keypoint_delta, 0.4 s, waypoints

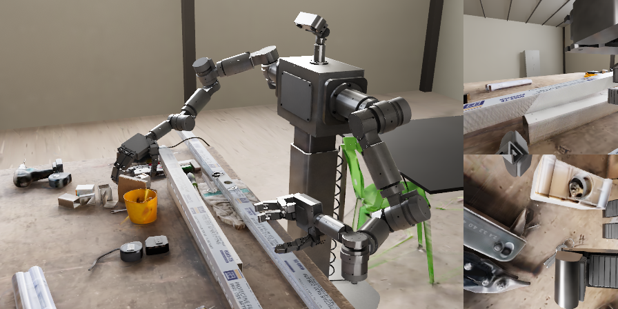R -382 811 1987, 4 100 3, 92 -5 39, 111, tips -59 -35 151, -96 -160 147, -73 -181 144, -6 -90 64. L 115 731 1373, -88 36 -32, -44 -32 84, 129, tips -62 47 146, -94 192 126, -74 219 119, -11 105 32. Camera 861, 0 34 94, 100 0 0

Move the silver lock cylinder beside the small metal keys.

R501500500511499505484501495t501493498i505508500m508513500r500500500 L500500500500500500500500500t500500500i500500500
